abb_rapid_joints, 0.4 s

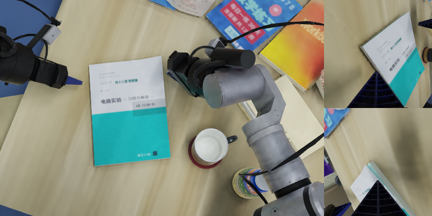R joints -58 -19 45 -57 -67 52 -35, 480 55 50, 27 52 -81, -33 -74 -59, 0. L joints -19 43 -2 -75 81 76 104, 388 264 50, 24 -59 -77, -17 -81 57, 0. Camera 179 -21 1010, 21 7 -98, 30 -95 0
T_ROB_R: MoveAbsJ [-58.1,-18.5,45.2,-57.0,-66.9,51.5,-35.0], vmax, fine, tool0;
T_ROB_R: g_MoveTo 0.0;
T_ROB_L: MoveAbsJ [-18.7,42.9,-1.9,-75.1,80.6,75.6,104.3], vmax, fine, tool0;
T_ROB_L: g_MoveTo 0.0;

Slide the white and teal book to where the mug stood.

T_ROB_R: MoveAbsJ [-57.9,-14.8,45.8,-50.1,-67.3,49.9,-35.7], vmax, fine, tool0;
T_ROB_L: MoveAbsJ [-19.6,40.0,-3.6,-69.4,79.5,72.8,108.6], vmax, fine, tool0;
